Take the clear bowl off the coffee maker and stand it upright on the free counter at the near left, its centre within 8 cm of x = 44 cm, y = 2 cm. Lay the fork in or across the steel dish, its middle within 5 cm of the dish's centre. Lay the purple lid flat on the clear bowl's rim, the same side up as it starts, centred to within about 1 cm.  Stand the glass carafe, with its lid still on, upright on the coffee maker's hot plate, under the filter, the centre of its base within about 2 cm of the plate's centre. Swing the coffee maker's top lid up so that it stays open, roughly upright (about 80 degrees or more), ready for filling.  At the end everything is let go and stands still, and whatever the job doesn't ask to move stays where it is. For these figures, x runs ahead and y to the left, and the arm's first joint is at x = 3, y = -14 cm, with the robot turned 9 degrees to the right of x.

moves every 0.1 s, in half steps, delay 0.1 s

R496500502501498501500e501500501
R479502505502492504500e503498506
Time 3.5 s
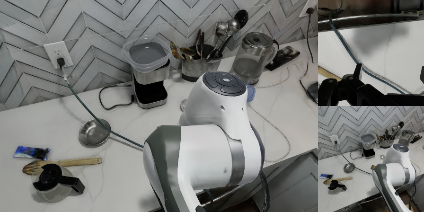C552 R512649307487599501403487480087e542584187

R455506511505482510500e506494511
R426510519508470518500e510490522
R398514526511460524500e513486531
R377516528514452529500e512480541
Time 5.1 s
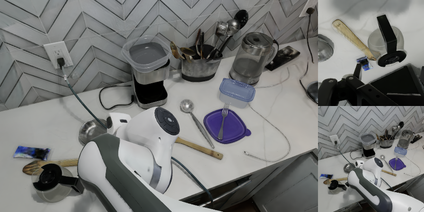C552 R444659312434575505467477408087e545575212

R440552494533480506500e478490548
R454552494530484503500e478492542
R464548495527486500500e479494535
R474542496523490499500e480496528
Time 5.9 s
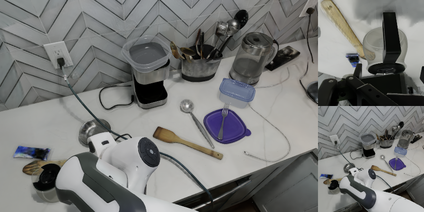C552 R432672309431571511481497402087e540573221

R499500504
R499500504
hold
hold
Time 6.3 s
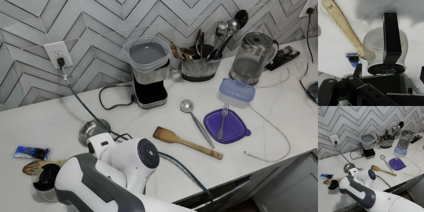C552 R432672309431571512482499402087e540573222

hold
hold
hold
hold
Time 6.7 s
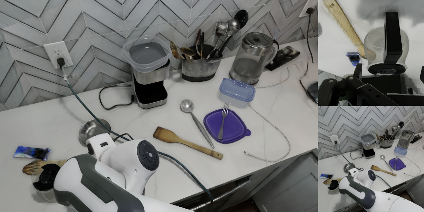C552 R432672309430571513482500402087e540573222

hold
hold
R508504491499498501493
R518510481499496501493
R502526483499496501477
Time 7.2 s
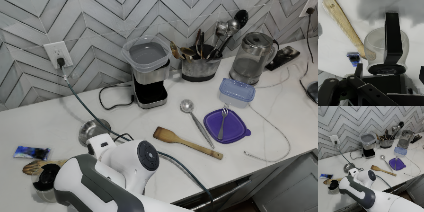C552 R432673309431571513482501402082e539573222

R487534485499496501482
R478528491500498500485
R473530500499498499486
R469526507499500499490
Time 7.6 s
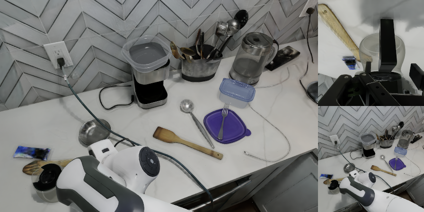C552 R432677306430571512484500401060e538573224

R468522511500500500494
R472514513
R474510514
R475508512
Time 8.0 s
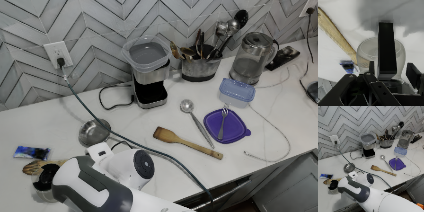C552 R429681306431571511484500401052e534573227

R475506512
R475508510
R475508510
R476506511
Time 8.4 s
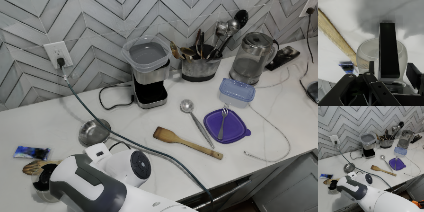C552 R427683307431571511484500401052e532573229

R481502509
R483498509
R486496509
R488494508
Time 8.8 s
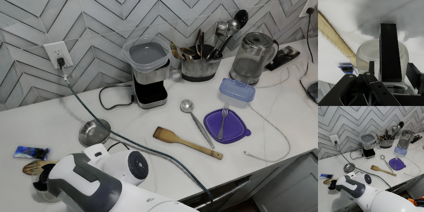C552 R426685307431571511484500401052e530573231

R489492506501500501460
R489492506501500501460
R490494505501500501460
R494496503500500500461
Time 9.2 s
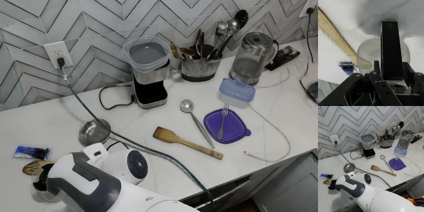C552 R425684308430571511484500401034e530573231

R496500502500500500471
R499500501500500500471
R500500500500500500471
hold
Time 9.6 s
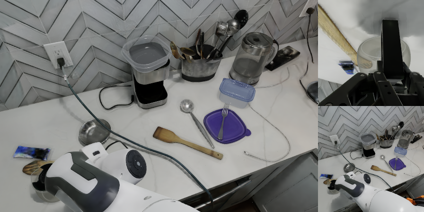C552 R424684308430571512484500401029e529573231

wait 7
R504478501
R509458502
R520432508
R530408509
R554406512499508504490
R575414509497516506490
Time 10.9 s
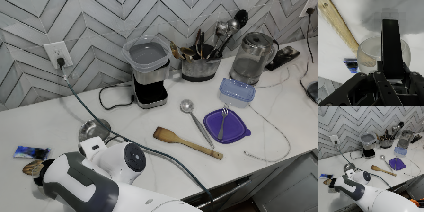C552 R426679311432572513483502401029e532573229

R589432503497520506490
R599452501496520504490
R602466501496522504490
R602472504497522503490
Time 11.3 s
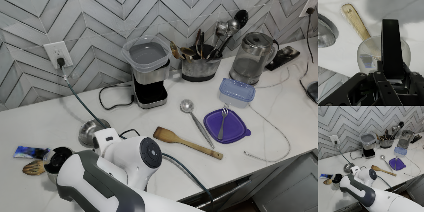C552 R437671316433571520473502404029e539573221

R602476509497522503490
R602476512497524503490
R600476515499524504490
R600476518499524504490
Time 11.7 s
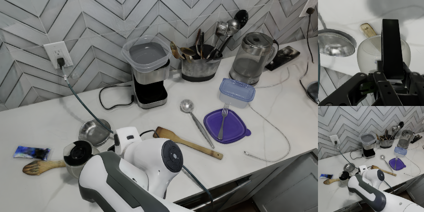C552 R451670320436572528461501408029e544575214

R599478522499524504490
R596478522500524503490
R595480527500524503490
R593482528500524503490
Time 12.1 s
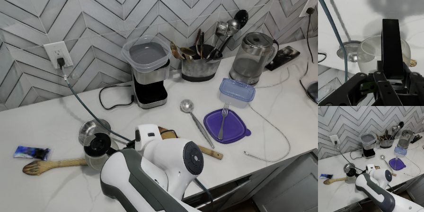C552 R465669326440572535450501413029e547576208

R589482530500524503490
R588484534500526503490
R587486538500526503490
R582488537500524503490
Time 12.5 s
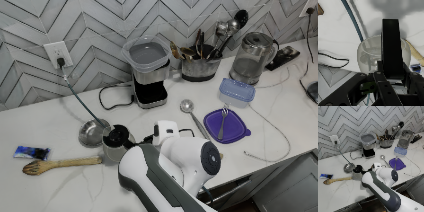C552 R478669332445572543439501420029e546577205

R559488524499518504490
R551490522499514504490e494502489
R542492522500514503490e491500495
R539492522500512503490
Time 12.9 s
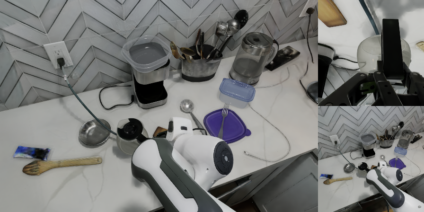C552 R488668337449571548432501427029e545577205

R531492523500512503490
R525492523500510503490
R521490522500508503490
R517490520500506503490
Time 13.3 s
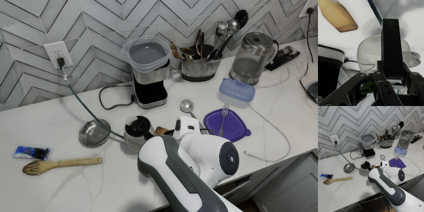C552 R493669340452571551428501431029e544577205

R515488522500506503490
R515486522500506503490
R515486522500506503490
R512486519499506504490
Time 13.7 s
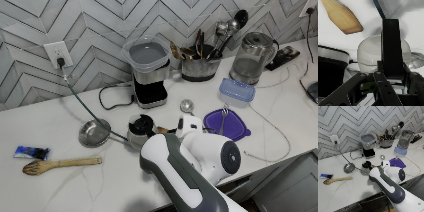C552 R496669341454572552426501432029e543576206

R508488515500504506490
R503488511
R502486510
R498486509
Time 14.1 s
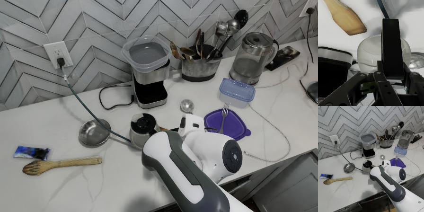C552 R497670342454572553425501434029e543576207

R498486509
R496488507
R494492503
R494496500
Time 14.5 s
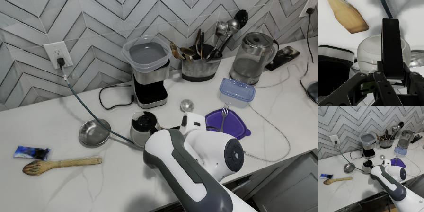C552 R498668343454571553425500434029e543576207

R494498497
R496500499
hold
hold
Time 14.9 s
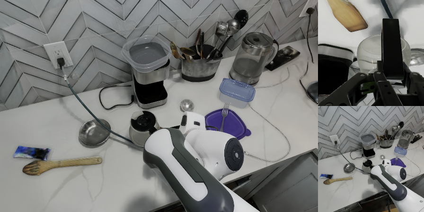C552 R497668344453570553425500434029e544576207

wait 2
R507502520500508500490
R515502540501518501490
R526506567503528500490
R531510585504536498490
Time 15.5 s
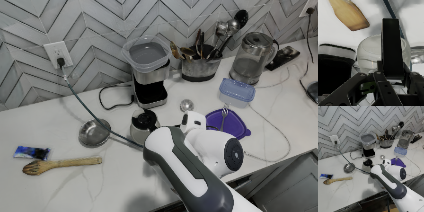C552 R498667346454569556422499438029e543575209

R531514596503540497490
R530516603503542497490
R522514609503538497490
R518514614503534497490
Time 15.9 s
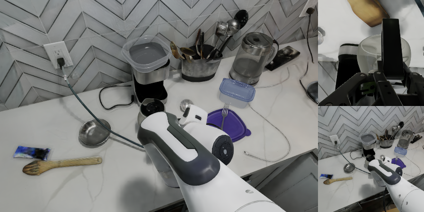C552 R502668358465568565411498454029e539573221

R512512614504530496490
R504510614503520494490
R495508615503512494490
R491506611501508493490
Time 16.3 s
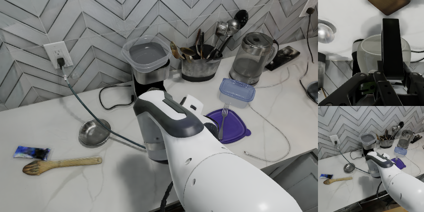C552 R503669372473567569406498466029e532573236

R485504608501506496490
R479502603
R479502592
R482502573
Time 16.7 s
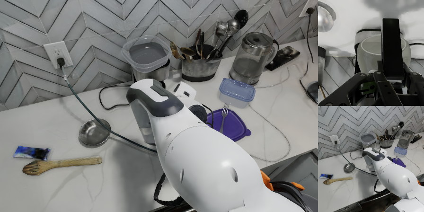C552 R500670386476567570405500468029e526576248

R486504560
R490502550
R492500541
R495502536
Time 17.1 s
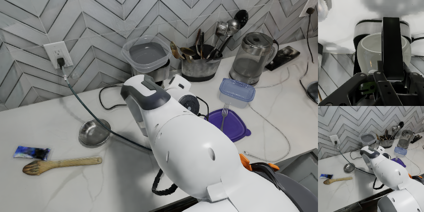C552 R497670395477567571405500468029e522578255

R494506530
R496510526
R497510521
R498516517
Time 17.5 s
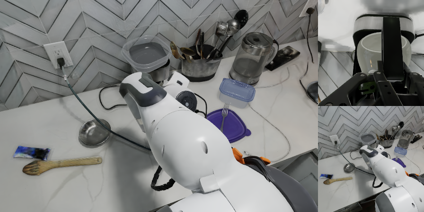C552 R496671399477567571405500468029e521580257

R499520513
R500522508
R502518507
R502516504
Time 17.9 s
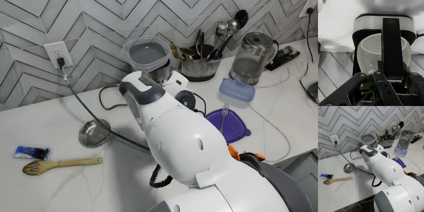C552 R496672400477567571405500469029e520580259

R502514504
R502514504
R502512504
R502512504
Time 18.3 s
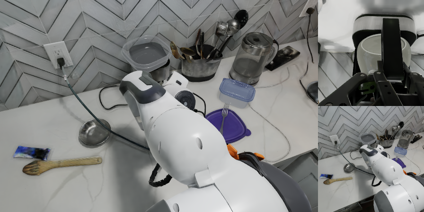C552 R496672400477567571405500469029e520580259

R502512504499498499519
R502512504499498499519
R502512504499498499519
R501512501499500499511
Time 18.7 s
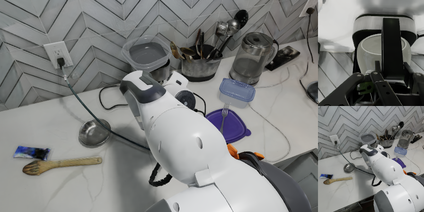C552 R496672401477567571405500468041e520581260

R501508499
R501504496
R501498496
R501496496
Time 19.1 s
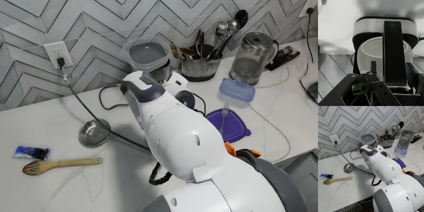C552 R496674401477567570405500468047e519581261

R501496496
R501496496
R501496496
R501496496
R501496496
R501496496
R501496496
R501496496
R501498496
R501500496
R501502496
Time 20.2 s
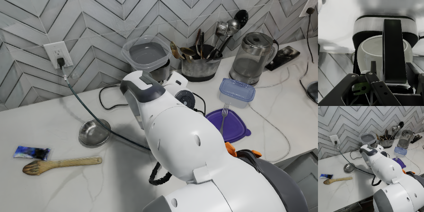C552 R496673401477567571405500468047e519581261

R501504496
R501504496
R501502496
hold
hold
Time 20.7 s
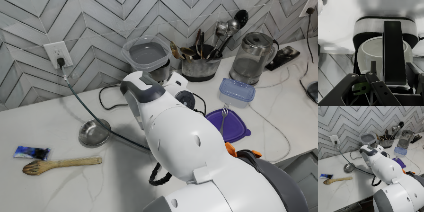C552 R496674401477567570405501469047e519581261

hold
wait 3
R504486487
R509472473
R511450456
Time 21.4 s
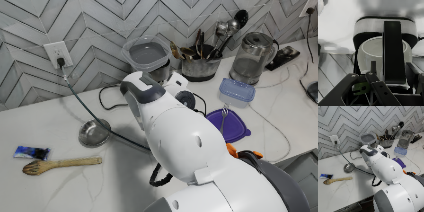C552 R496673400477567571405501468047e520580259

R512434443
R507428442496498502500
R502440445494496500500
R499440445490494499500
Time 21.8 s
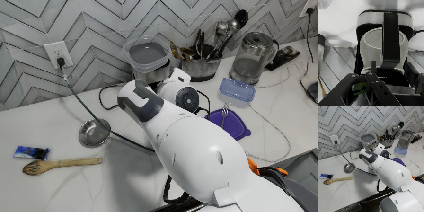C552 R498663396478567571405503468047e525577251

R498462455489496501500
R496438453484494496500
R492412452480492492500
R486382450478490488500
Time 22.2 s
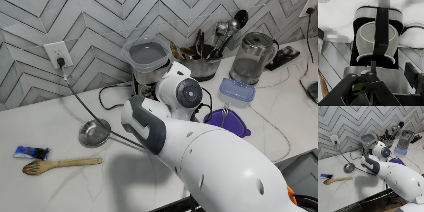C552 R496654389477570568407504463047e531574242

R485360448477488487500
R481356458478488485500
R477364471477490484500
R470390497478490485500
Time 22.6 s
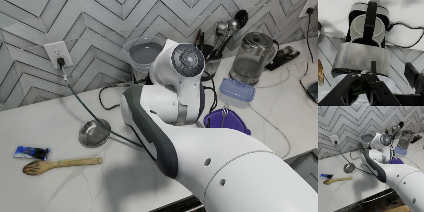C552 R492634381477577559411507455047e534573230

R464412521478490485500
R454440553479492484500
R451462574479492484500
R449478586482494487500
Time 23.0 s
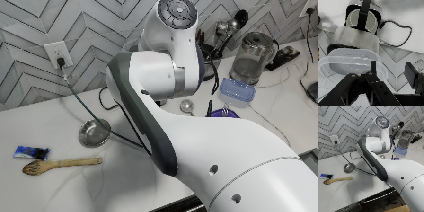C552 R486619378479583551415509449047e533573231

R456490584484496488500
R462498577487498491500
R468498568488498492500
R474498558490498493500
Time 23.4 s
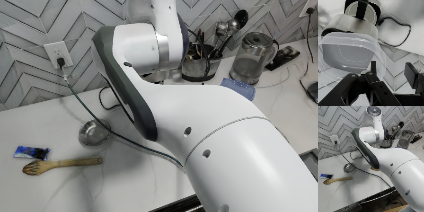C552 R480616386481587546417511445047e529574242

R477498549491498495500
R481498542491500495500
R482500538493500496500
R486502533493500496500
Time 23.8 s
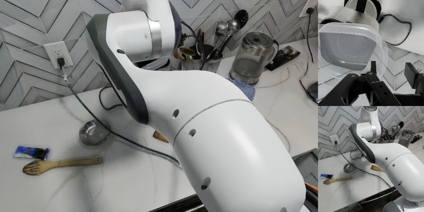C552 R477616391482588543418511444047e526576249

R484502532493500496500
R484504532493498496500
R486504530493500496500
R490506526494500497500
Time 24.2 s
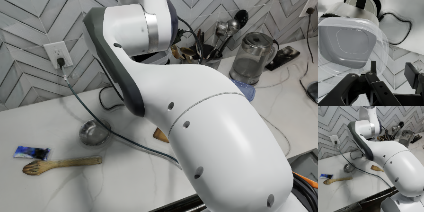C552 R475615393482589542418511444047e525577253

R491506522
R495506517
R495506514
R496506513
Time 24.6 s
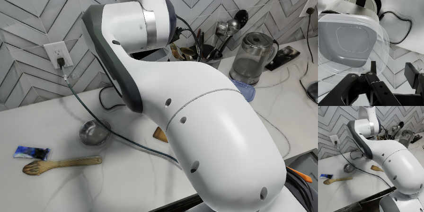C552 R475615394483589541418510443047e524578255

R495504514
R496502513
R499498510
R502496504
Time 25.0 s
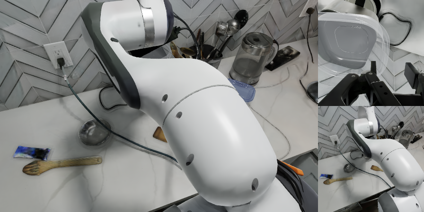C552 R474616396483590540418510443047e523579257

R503496500
R503496497
R501498496
R501500496
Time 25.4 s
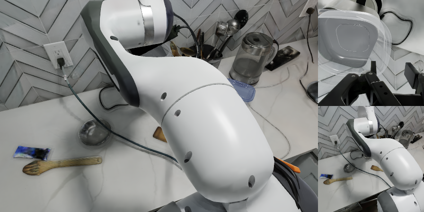C552 R474616396483590540418510443047e523579258

R501502496
R501502496
R501502496
R501502496
R501502496
R501502496
R501502496
R501502496
R501500496
R501500496
R501498496
R501498496
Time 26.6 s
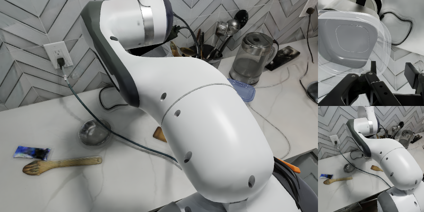C552 R474616396484590540418510443047e523579258

hold
hold
hold
hold
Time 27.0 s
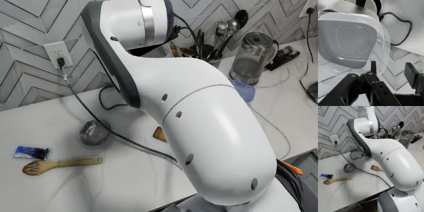C552 R474616395484590540418510443047e523579257

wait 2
R498516511501498499494
R494532519501496499494
R491548527501496499494
R489556533501494501500
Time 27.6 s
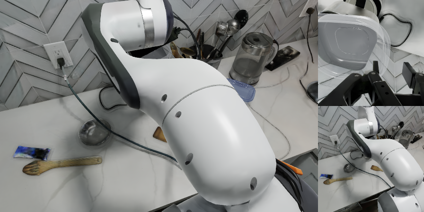C552 R474618396484591539418510443041e523579257

R489548533503494500500
R489542533503494500500
R489534530501494501500
R490524526
